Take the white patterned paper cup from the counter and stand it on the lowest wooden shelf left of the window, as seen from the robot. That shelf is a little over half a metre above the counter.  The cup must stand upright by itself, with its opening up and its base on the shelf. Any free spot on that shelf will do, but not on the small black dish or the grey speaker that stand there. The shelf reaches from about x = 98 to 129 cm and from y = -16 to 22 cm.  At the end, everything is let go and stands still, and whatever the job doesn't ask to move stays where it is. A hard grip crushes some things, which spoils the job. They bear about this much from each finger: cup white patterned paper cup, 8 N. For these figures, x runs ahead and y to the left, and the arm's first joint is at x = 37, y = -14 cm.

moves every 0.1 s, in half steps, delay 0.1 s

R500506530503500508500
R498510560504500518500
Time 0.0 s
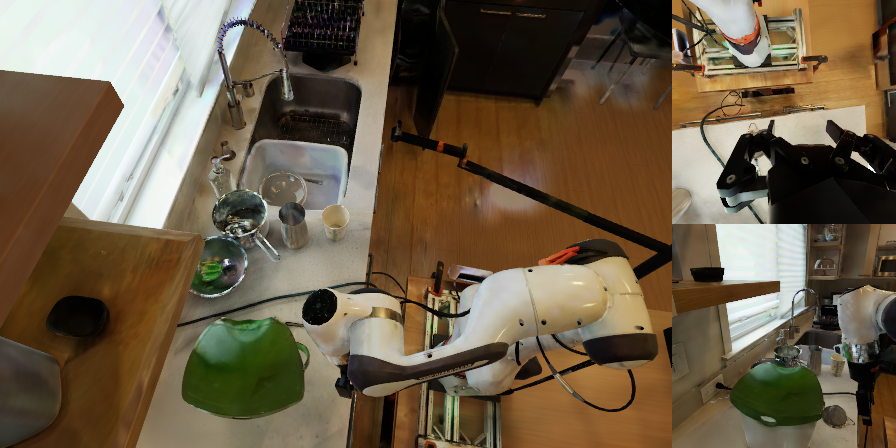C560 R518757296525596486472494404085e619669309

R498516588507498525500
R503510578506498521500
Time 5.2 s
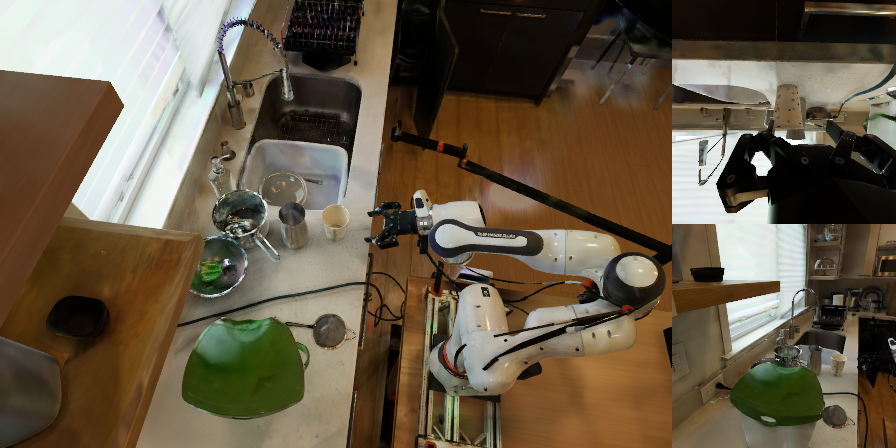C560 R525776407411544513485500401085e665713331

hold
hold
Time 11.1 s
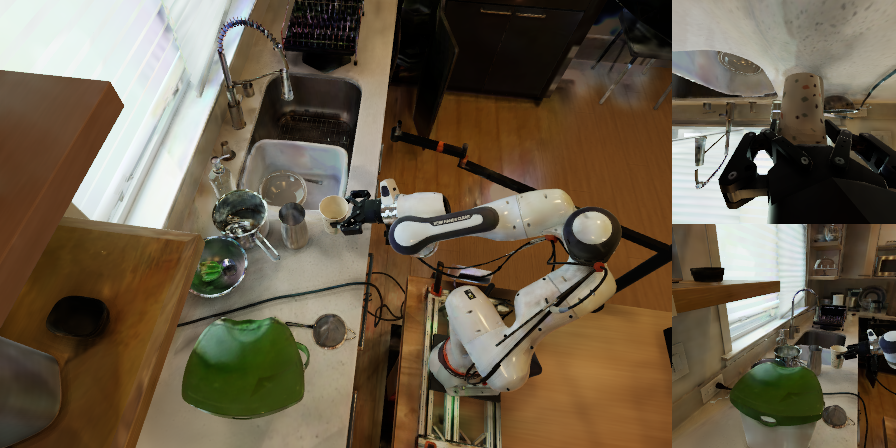C560 R501768415413544521476500403079e646702357

R497454497500496500500
R496408495500490500500
R495368491500488500500
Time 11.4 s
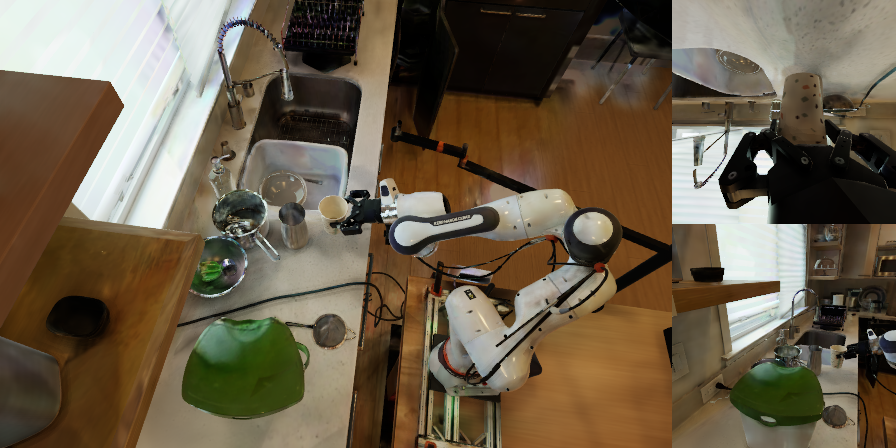C560 R500766413412544520478499402079e647702356

R497354492502488499500
R495354485501488497500
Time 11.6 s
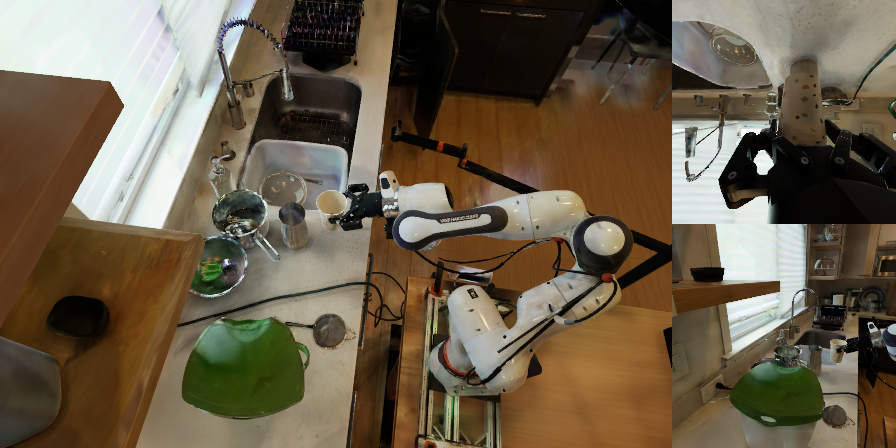C560 R499755412411543516482500402079e649700351

R489358476499486498500
R482360468499486498500
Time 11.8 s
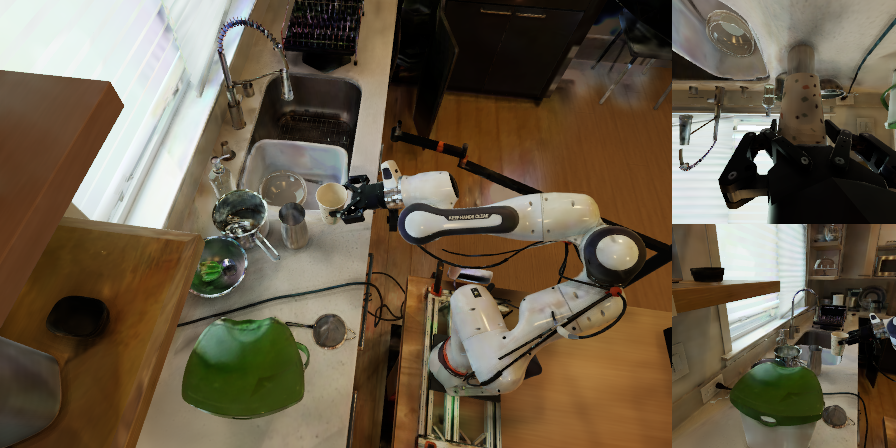C560 R499744410411543513485500401079e650697345

R478358463498486501500
R474358456498484501500
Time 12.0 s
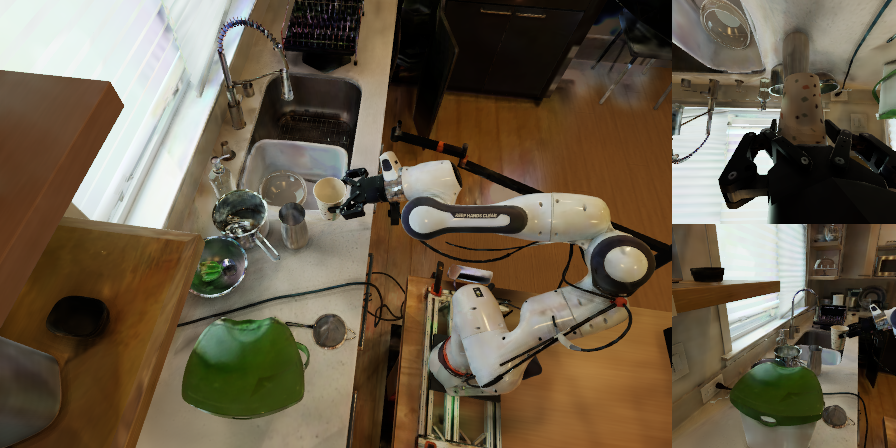C560 R498734407411544510489501401079e651695341

R471356449499484503500
R469356443497484503500
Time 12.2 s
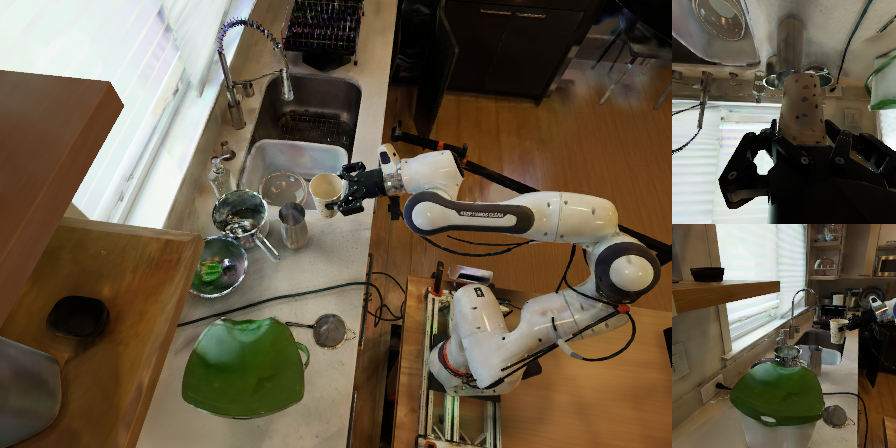C560 R496724403411545507493501400079e650694338

R467358439498484505500
R465360434497484503500
